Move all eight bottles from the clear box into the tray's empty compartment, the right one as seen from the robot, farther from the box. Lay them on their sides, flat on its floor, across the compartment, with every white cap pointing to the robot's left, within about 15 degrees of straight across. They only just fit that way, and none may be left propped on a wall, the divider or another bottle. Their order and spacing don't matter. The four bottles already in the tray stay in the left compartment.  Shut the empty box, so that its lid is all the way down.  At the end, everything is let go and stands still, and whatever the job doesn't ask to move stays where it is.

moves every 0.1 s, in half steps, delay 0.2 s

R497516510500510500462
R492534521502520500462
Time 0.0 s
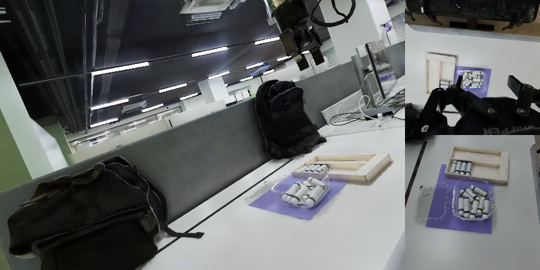C503 R582493390505600497419503441082e644407293

R488562539502544500465
R485584553504564500475
R483608571504586500484
R480624582506602501493
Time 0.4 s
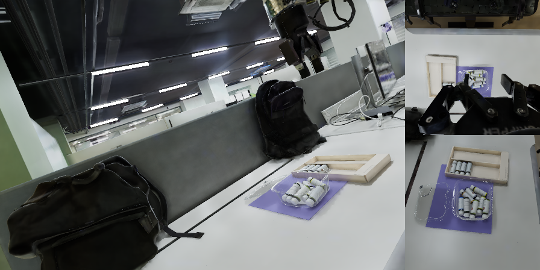C503 R581498392505600497413503451056e642406296

R472630598504612502500
R465630609502618502500
R468632613504618502500
R470634616504618500500
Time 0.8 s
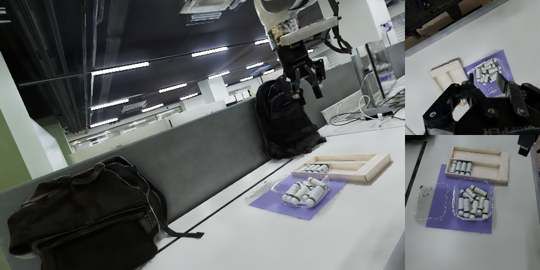C503 R579518406503600499400503507044e631404311

R470638614504618500500
R471640612502618500500
R474628602502608502500
R476618596504596502500
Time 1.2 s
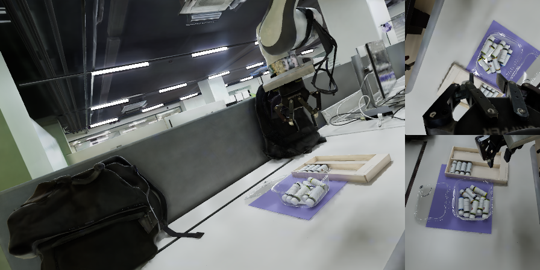C503 R576535418502600500418502557044e622406330

R484588577504572500500
R488560561504554498500
R495524532502532500500
R499496508500516500500
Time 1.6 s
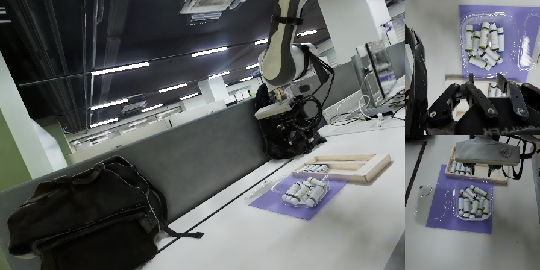C503 R573552429500600500452501588044e616412348

R502486500500508500500
R502484498
R502484498
R502484498
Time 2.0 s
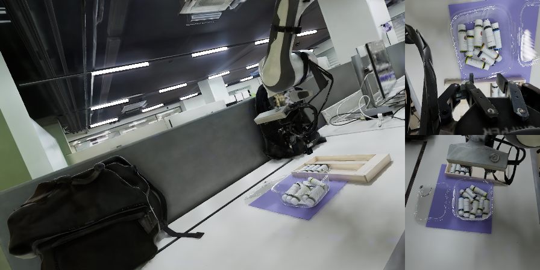C503 R573555431500600499460501592044e615414352

R502484498
R502486496
R503488494
R503494492
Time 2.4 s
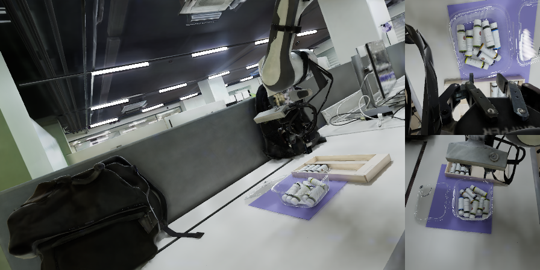C503 R573554432500600500461500592044e615414352

R503498492
R503502494
R502502496
hold
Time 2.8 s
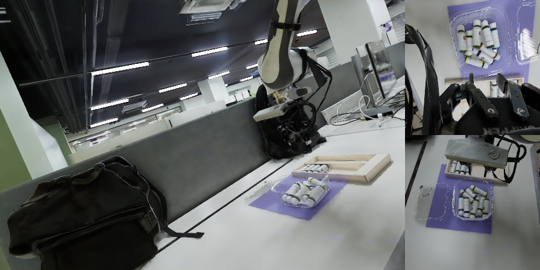C503 R573553431500600500462500592044e615413350

hold
hold
hold
R486512503502494500487
R473524505502488502487
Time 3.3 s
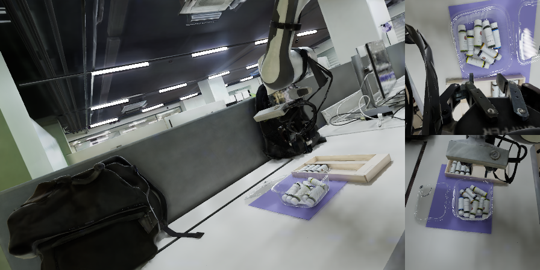C503 R573553431501600499462501592044e615413350

R448548501502476502491
R426572501502464502500
R409600507502454502500
R400620514502450504500
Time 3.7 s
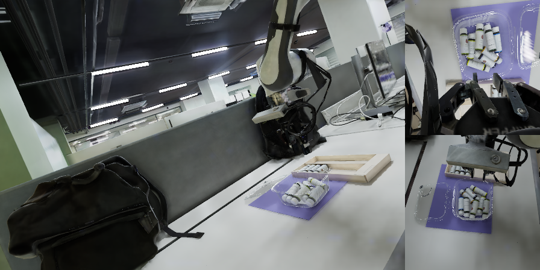C503 R570555429501600499457501590032e613414351

R421620530502460502500
R443614545504472502500
R461590550504482502500
R473568552504488502500
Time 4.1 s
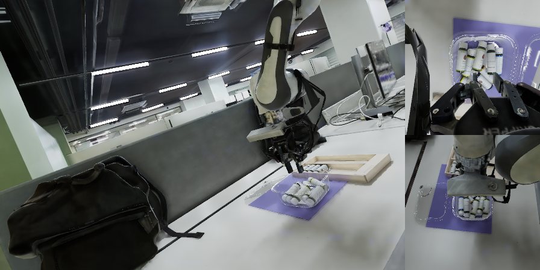C503 R559568427501600498441502581032e607421359

R482542538504492502500
R487522525504492504500
R490514519504492504500
R492510515504492502500
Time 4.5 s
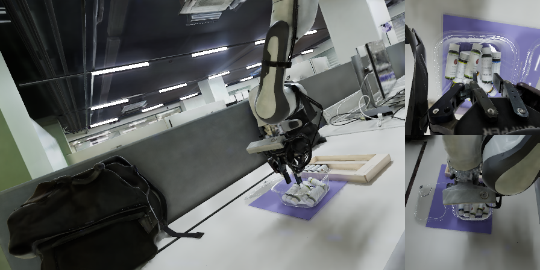C503 R556576430501600497439503579032e604427365

R492510515504492502500
R492512515504494502500
R492512515504494502500
R492512515504494502500
R492512515504494502500
R495512512502496502500
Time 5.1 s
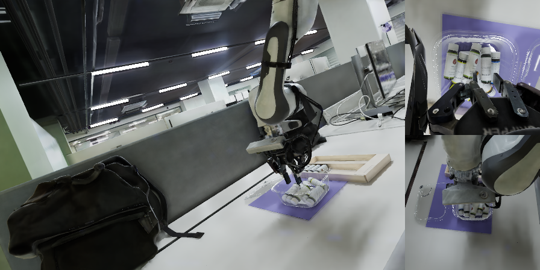C503 R556576431501600498438502579032e604427366

R497510508
R499508506
R500504504
hold
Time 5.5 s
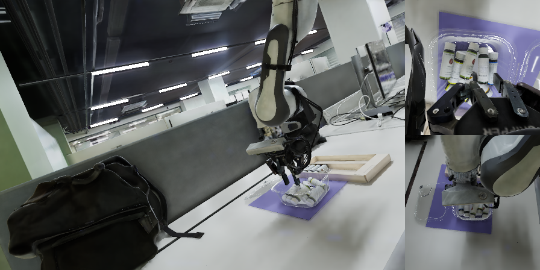C503 R555577432500600499437501577032e603428367

hold
R500496498
R498496496
R498496496
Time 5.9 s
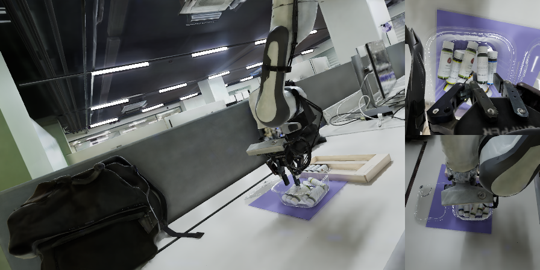C503 R555578433500600499437501577032e603429367

R498496496
R500496496
R500496498
R502498498
R502498498
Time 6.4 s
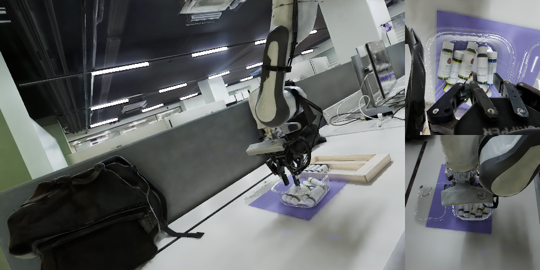C503 R555577433500600499437501577032e603429367

R502498498
R500498496
R500498496
R500498496
R502498498
R502498498
R500510504502500498500
R499524510
R499532512504500496500
R498538516506500497500
R496542518506502497500
R494540518504504498500
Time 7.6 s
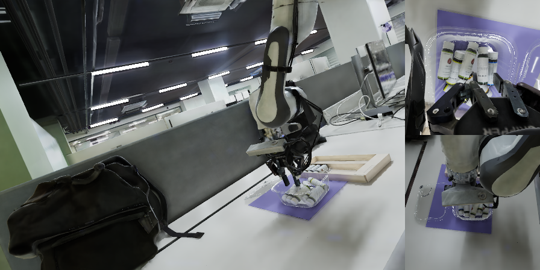C503 R555578432500600499436501577032e603429368

R492532515504504498500
R492524515504504498500
R499514508504504498495
R504504500504504496495
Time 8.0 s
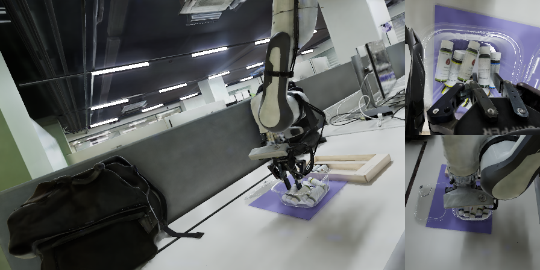C503 R556582433500600500435500576032e602431369

R502502496502504498494
R501498494500504500500
R500498496500504500474
R500498496500504500476
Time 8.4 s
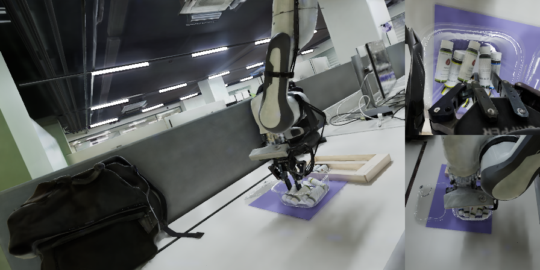C503 R556582433500600500435500576026e602432369

R500498496500504500478
R500498496500504500479
R500498496500504500479
R500498496
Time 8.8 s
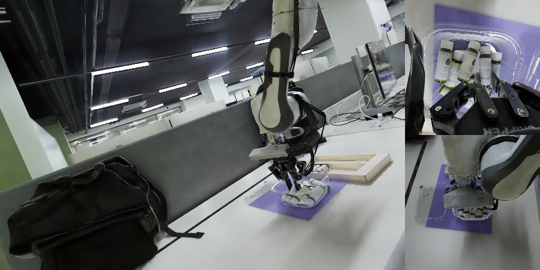C503 R556582433500600500435500576021e602431369

R500498496
R500498496
hold
hold
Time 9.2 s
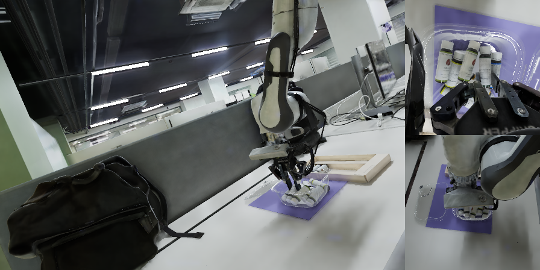C503 R556582432500600500436500577021e602431369

hold
hold
hold
hold
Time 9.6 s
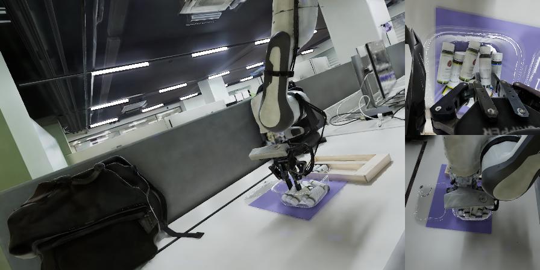C503 R556582432500600499437500578021e602431369

hold
hold
hold
hold
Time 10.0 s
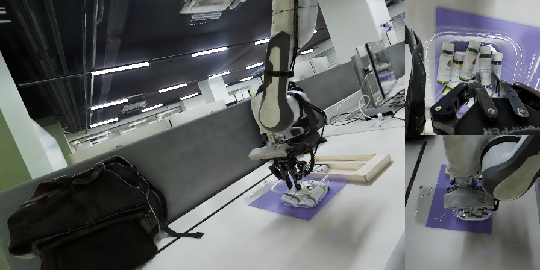C503 R556582432500600500437500578021e602431369

hold
hold
R505482490
R510462479496498500490
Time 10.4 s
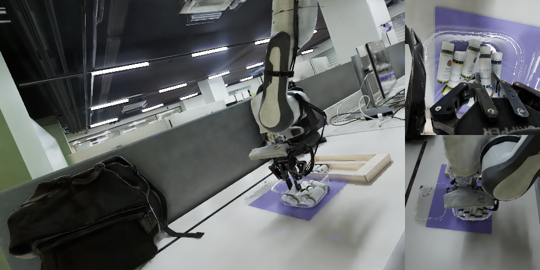C503 R556582432500600500437500578021e602431368

R515430473
R517404472496498502490
R548398487481502506490
R578402504467504513490
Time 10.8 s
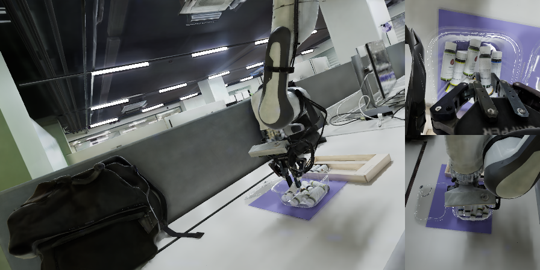C503 R556577431500600500438500578021e604428366

R618444526450508519490
R642484542439510522490
R656510550437512524490
R656522552437512522490
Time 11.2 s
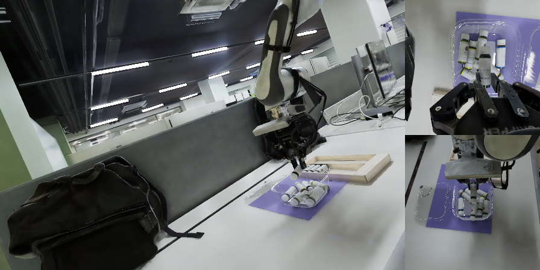C503 R569565431495599485443510581021e613422363

R652538551446508519490
R650548551456504514490
R646556551465500511490
R644558549469498509490
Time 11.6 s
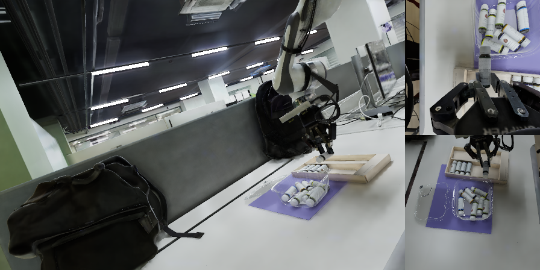C503 R597566437486590459449529581021e625428373

R632554543475498508490
R624550543477496508490
R595540534483496506490
R570530527485494507490
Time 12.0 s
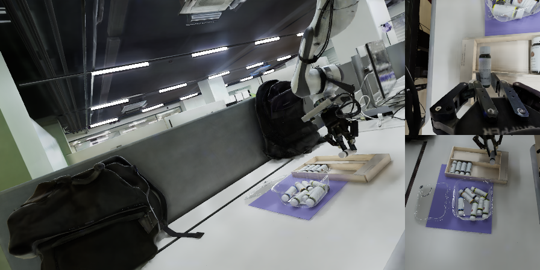C503 R619573442481583448451538578021e632440383

R531516515491496505490
R506502505496496504490
R496498500496496502490
R496496498496496502490
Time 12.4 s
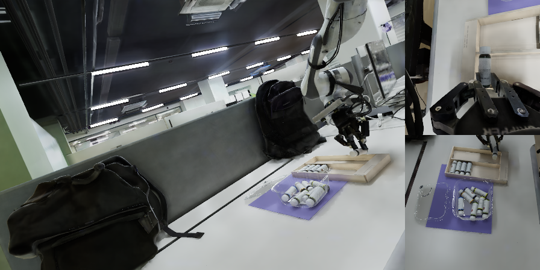C503 R629577445479580444451541577021e637447388

R498496498
R500496498
R502496498
R502496498
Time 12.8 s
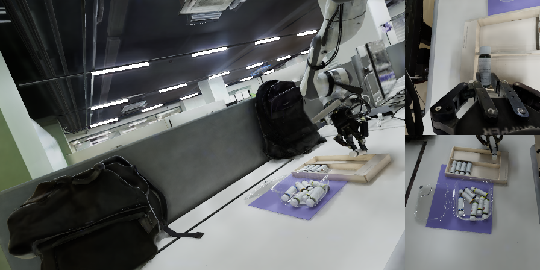C503 R628577445480580444450541577021e636447388

R502496498
hold
R504502502
R504504502
R502506502
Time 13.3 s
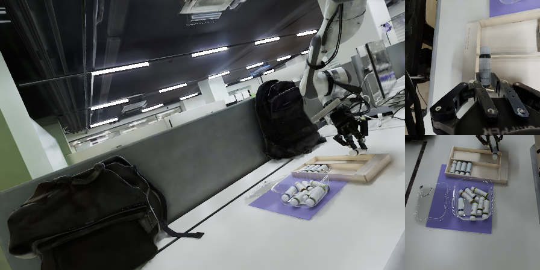C503 R628576444480580443450542576021e636448388

R502506502
R500504500
hold
hold
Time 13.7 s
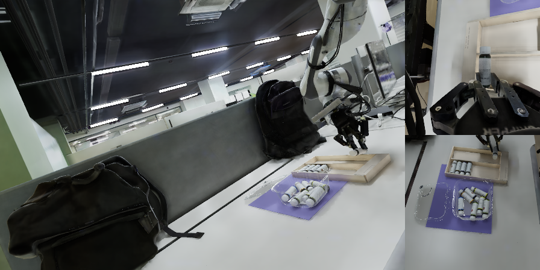C503 R629576444480579442449542575021e637448388

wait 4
R505516507502498498490
R511532513
R515540516502496498490
R518546520
R518542506505498492490
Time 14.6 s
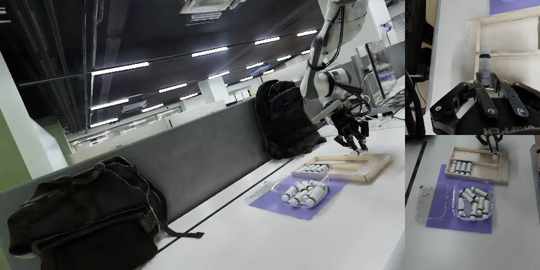C503 R629577445480579442449542575021e637449389

R517534494507498487490
R513518487515500473490
R510504485522500462490
R506496481524500460490
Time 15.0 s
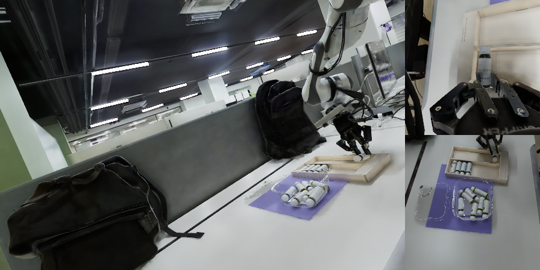C503 R631583445483580442449543575021e637452390

R504488476522500464490
R506484479517502476490
R508486481512504485490
R507494491507504495514
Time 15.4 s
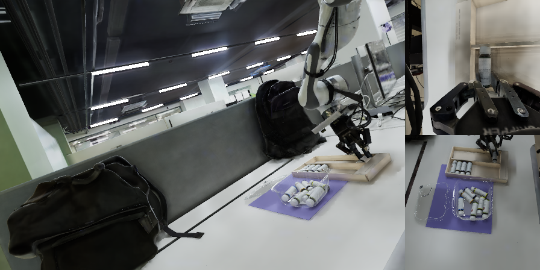C503 R631585444497586449455544577021e632448388

R502502498504506502508
R502504502504504502508
R500504502504504502500
R500504502504504502500
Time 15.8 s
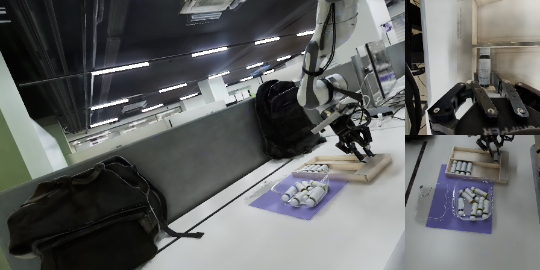C503 R631584444499587450456544578028e630445387

R498504502504504502500
R498504502504504502500
R498504502504504502500
R500504502
R502504500
